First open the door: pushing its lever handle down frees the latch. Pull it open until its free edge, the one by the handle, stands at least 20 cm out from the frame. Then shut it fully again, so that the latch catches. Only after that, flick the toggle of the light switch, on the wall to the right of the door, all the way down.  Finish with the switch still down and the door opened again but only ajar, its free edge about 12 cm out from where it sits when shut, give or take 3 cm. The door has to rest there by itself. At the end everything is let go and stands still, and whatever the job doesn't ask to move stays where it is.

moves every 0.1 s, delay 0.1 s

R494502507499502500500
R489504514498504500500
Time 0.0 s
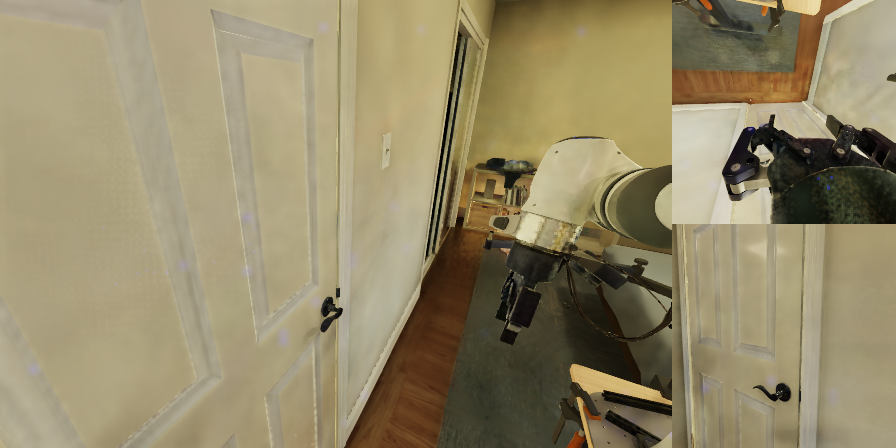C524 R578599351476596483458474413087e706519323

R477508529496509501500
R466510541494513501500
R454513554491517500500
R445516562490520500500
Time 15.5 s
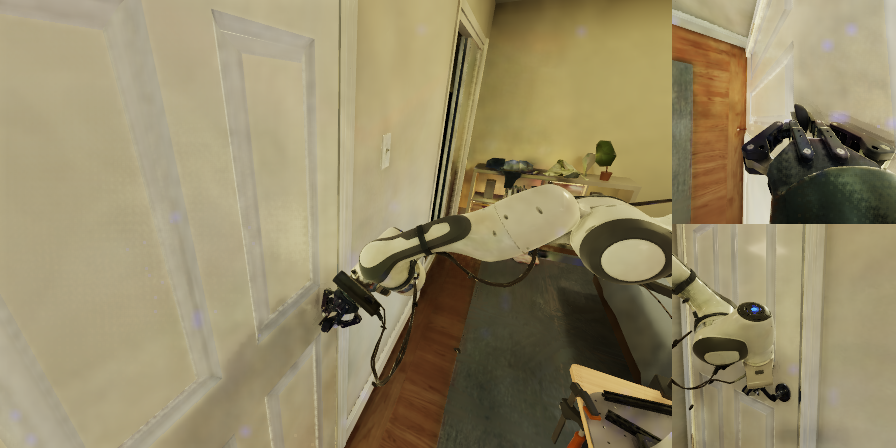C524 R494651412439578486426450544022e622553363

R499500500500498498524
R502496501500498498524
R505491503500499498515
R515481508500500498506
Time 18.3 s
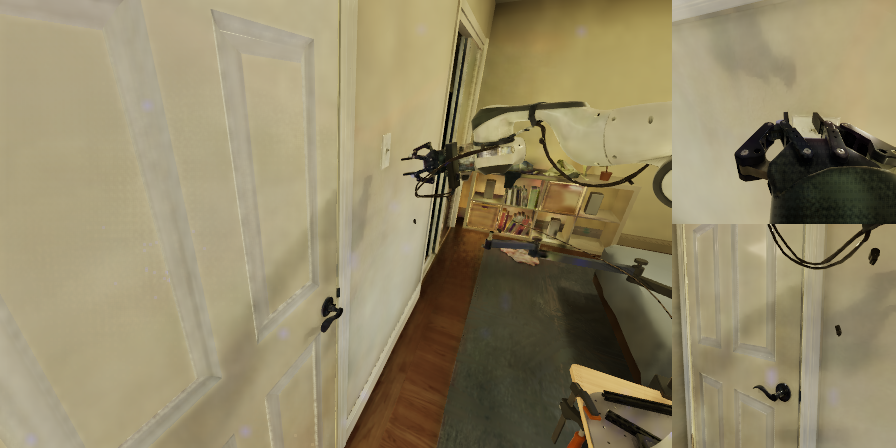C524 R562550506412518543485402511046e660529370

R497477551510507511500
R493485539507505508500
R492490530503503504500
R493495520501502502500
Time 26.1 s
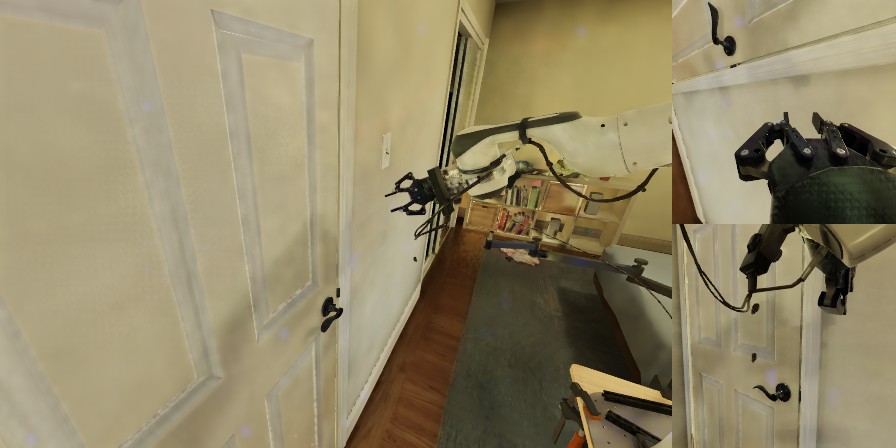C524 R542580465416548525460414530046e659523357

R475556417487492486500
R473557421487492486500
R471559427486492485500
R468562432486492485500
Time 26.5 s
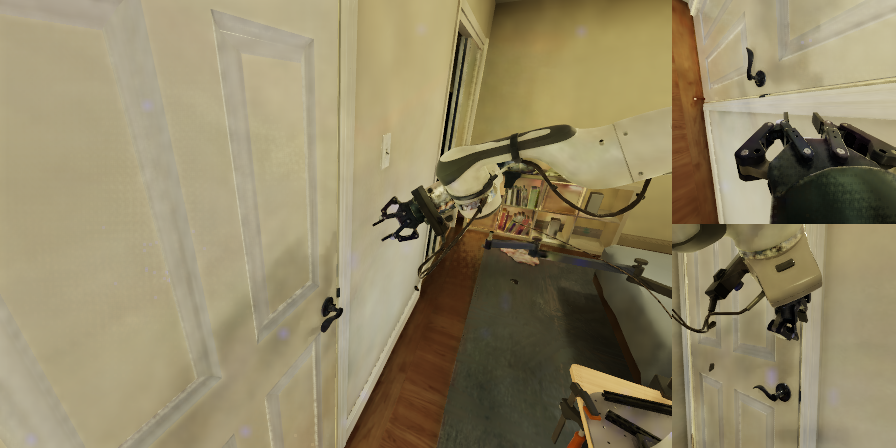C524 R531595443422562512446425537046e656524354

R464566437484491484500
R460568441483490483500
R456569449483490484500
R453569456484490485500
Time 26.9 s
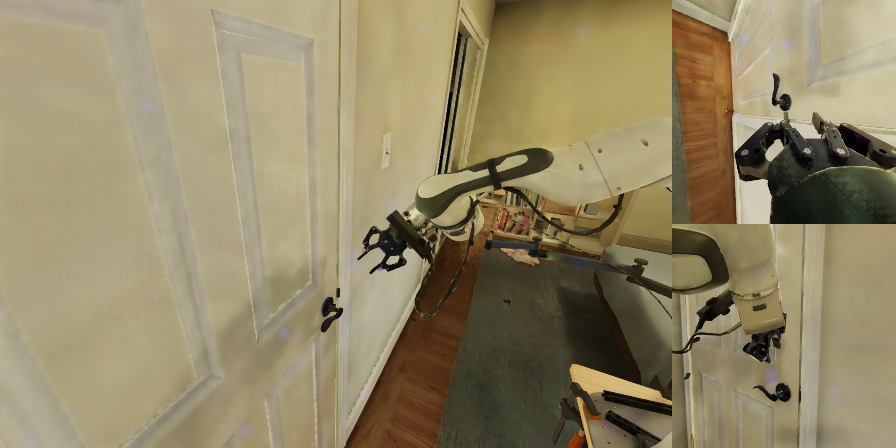C524 R519615426434575497431441542046e646529357

R453567464488492490500
R454564471492495494500
R459557477495496497500
R462549480497497499500
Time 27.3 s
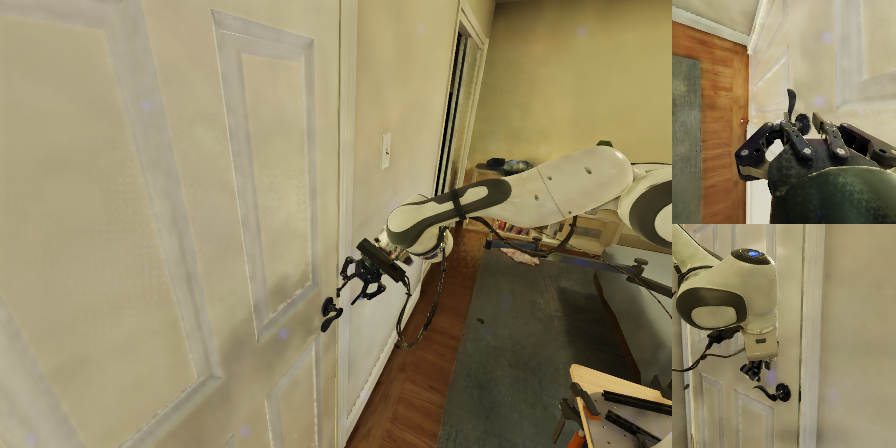C524 R507632418440579488425450544046e635538361

R467540485498498500500
R471534487
R476527489
R480522490
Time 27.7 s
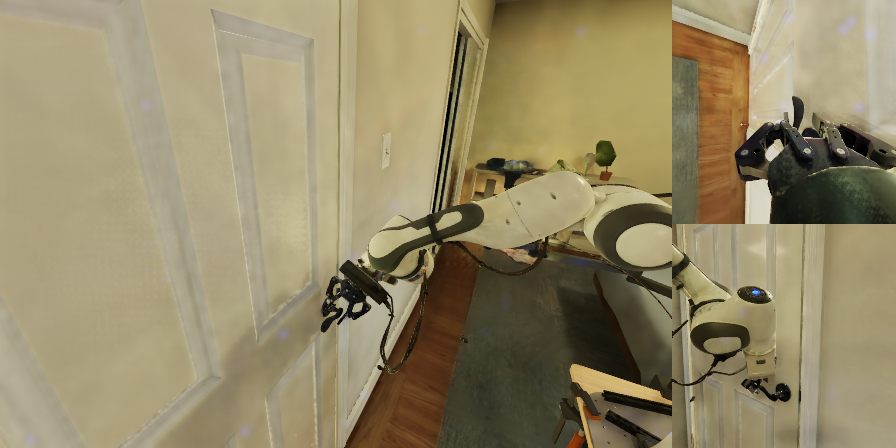C524 R497646415441580487424451544046e625549364

R485515491
R489510491
R493505491
R497502491
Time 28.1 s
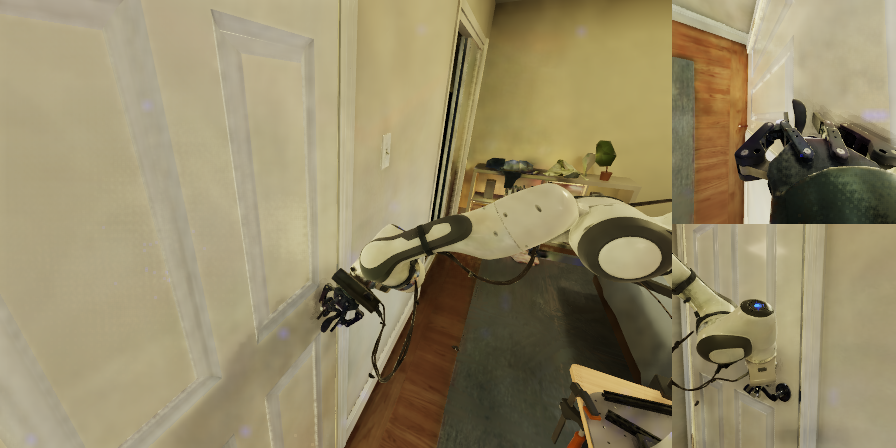C524 R493651414441580487425451544046e622553365

R499501491
R500500491
R501501490
R501501490
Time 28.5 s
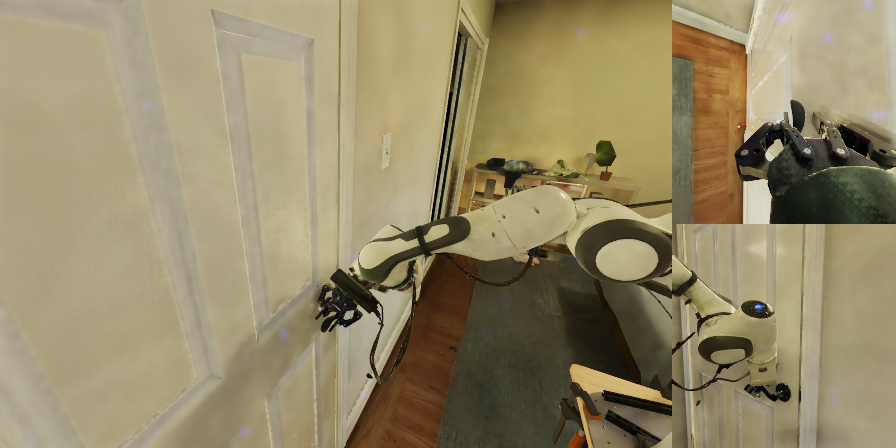C524 R493650414441580487425451544046e622554365

R502501491
R503501494
R504501497
R505501498
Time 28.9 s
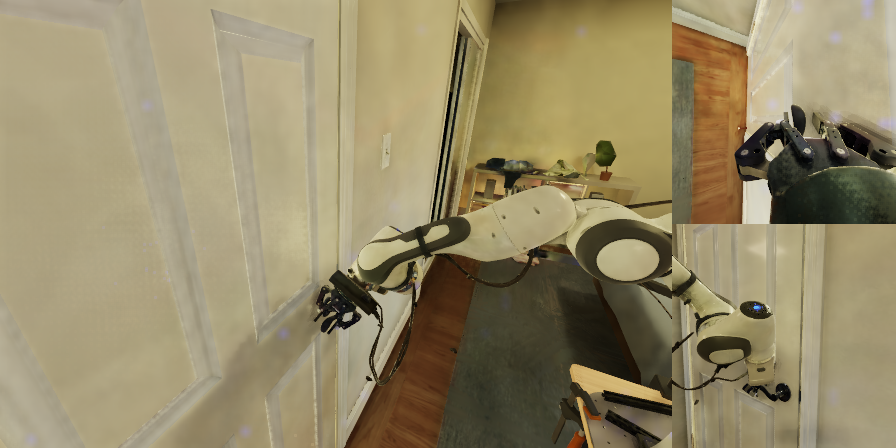C524 R492651412441579486424451544046e622554365

R505501499
R504500499
R503499498
R502498498
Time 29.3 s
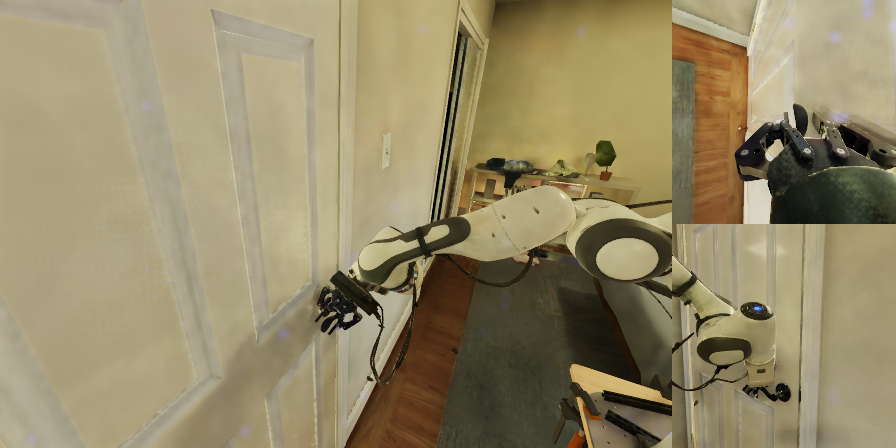C524 R493651413441579486424452544046e622554365

R502498497
R502498498
R502497499
R502497499
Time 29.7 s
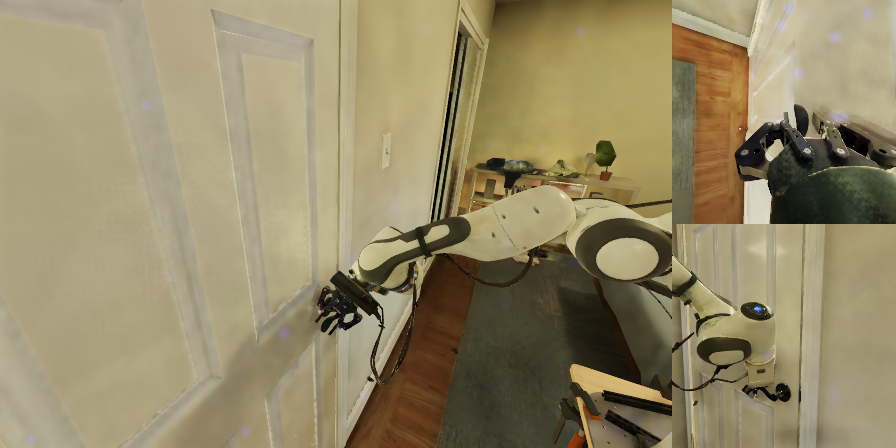C524 R493651412441579485424452544046e622554365

R502498500
hold
hold
hold
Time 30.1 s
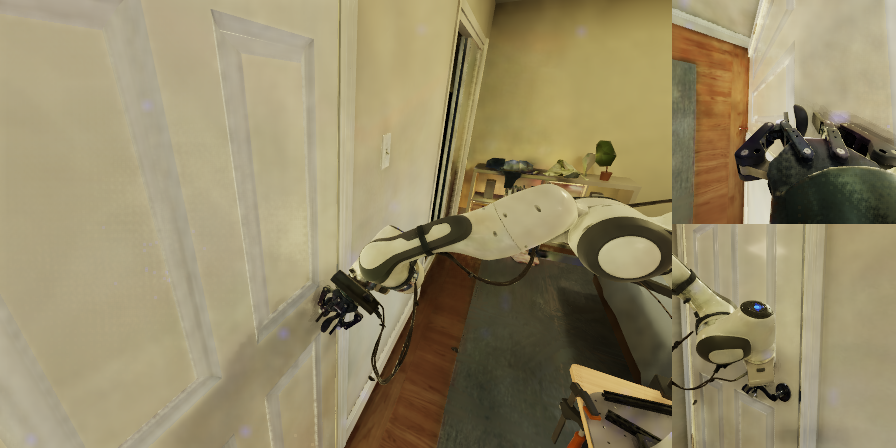C524 R493651412441579485424452543046e622553365

hold
R499500500500500500460
R499500500500500500460
R499500500500500500460
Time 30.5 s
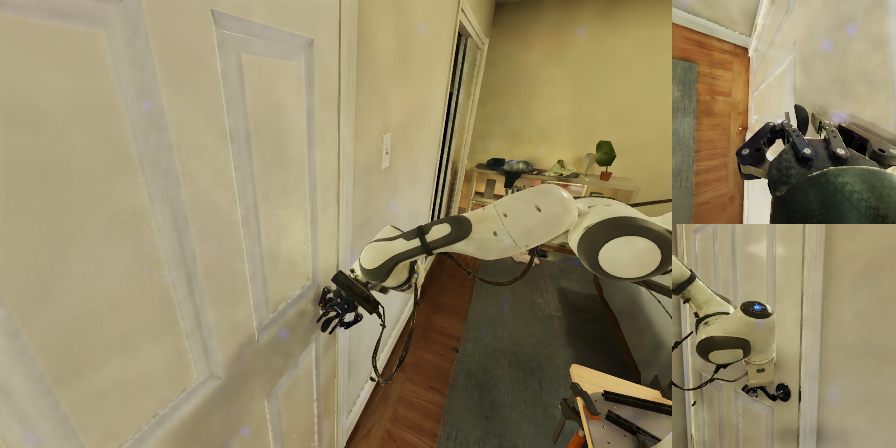C524 R493651412441580485424452543032e622553365

R499500500500500500468
R499500500500500500478
R499500500500500500478
R499500500500500500478
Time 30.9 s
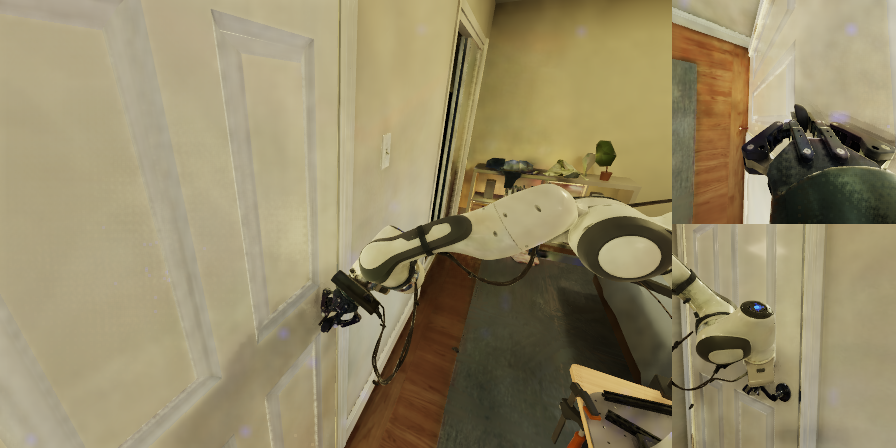C524 R493651412441580485424452543022e622553364

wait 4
R499502500502500499490
R499504500505500497490
R499510501512500493490
R500515502518501490490
R500522505525502486490
R501526507530502484490
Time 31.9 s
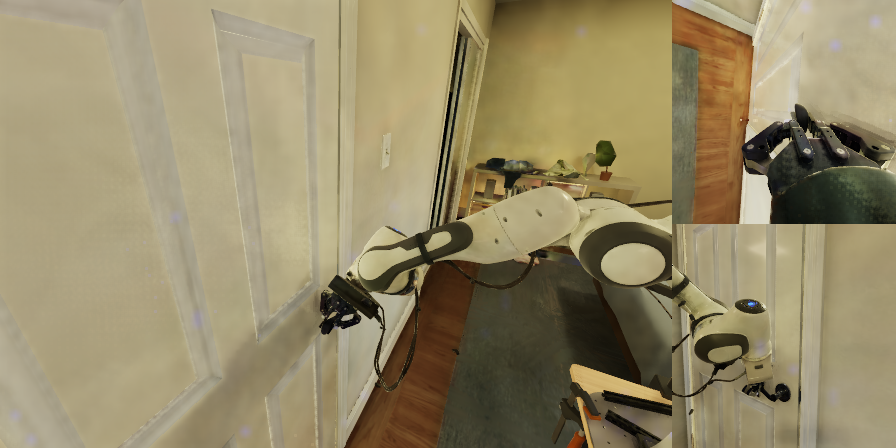C524 R494654412449586495419453535022e619554359

R503529511534502482490
R505530514537502481490
R507529517537502481490
R508528519537501482490
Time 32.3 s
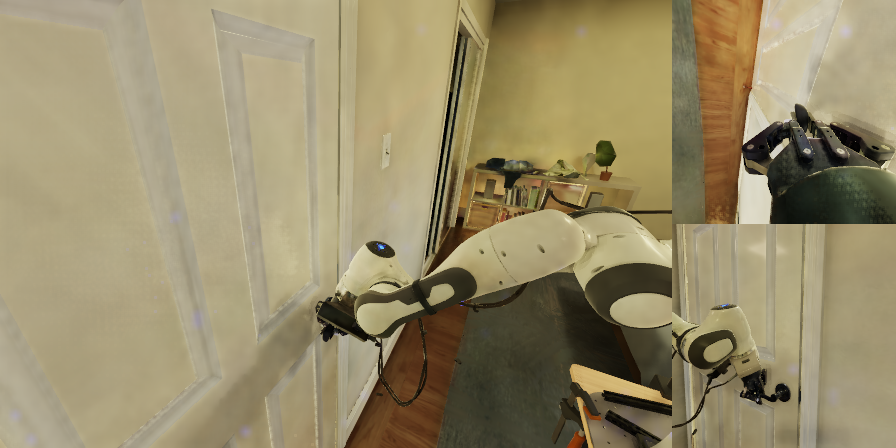C524 R496661415467590527410461520022e612559345

R508524520533501484490
R507522521530500485490
R506518519523501488490
R506515516518501491490
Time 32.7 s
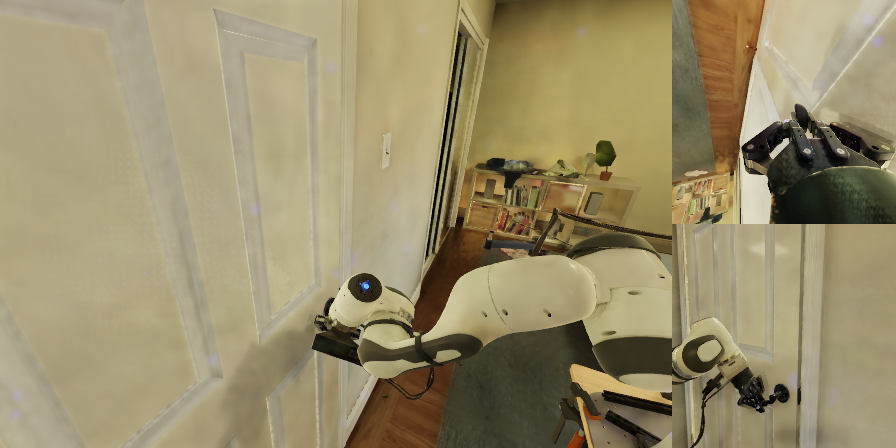C524 R499665418480583552405471511022e607567331

R510512509512502494490
R515510503508503496490
R522509495505505498490
R529508489503506498490
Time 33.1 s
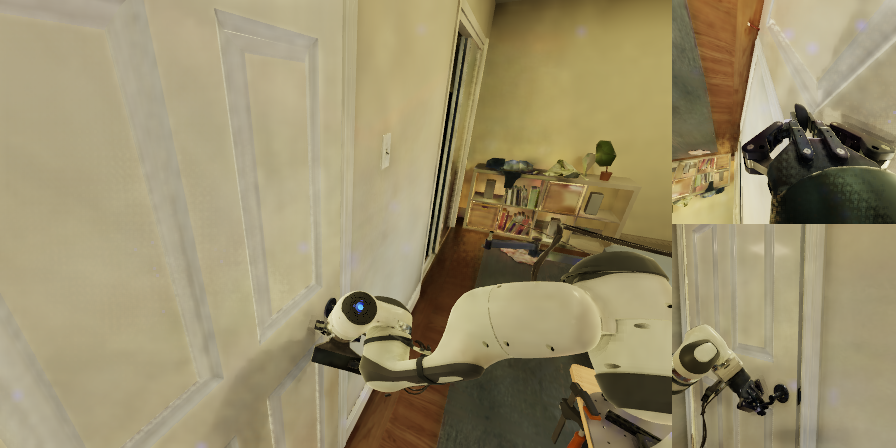C524 R501666418484579559404474509022e606571325

R535507482500507500490
R538506476496508502490
R536503470489508507490
R534499465483508512490
